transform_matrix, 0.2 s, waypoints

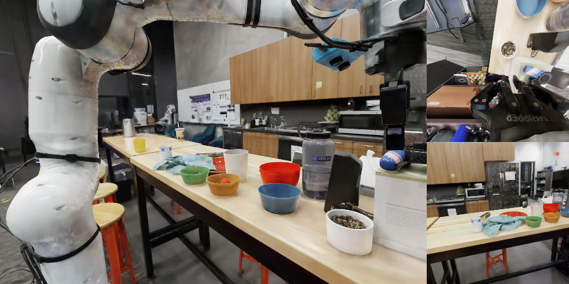R 263 -555 223, -3 -5 -100, 98 -20 -2, 26. Camera -179 -478 294, 84 52 -16, 52 -85 -6
matrix: 0.200 0.979 -0.035 0.263 0.978 -0.202 -0.055 -0.555 -0.061 -0.023 -0.998 0.223; gripper: 0.026

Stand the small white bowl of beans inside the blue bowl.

matrix: 0.140 0.990 -0.004 0.257 0.990 -0.140 -0.022 -0.499 -0.023 -0.001 -1.000 0.142
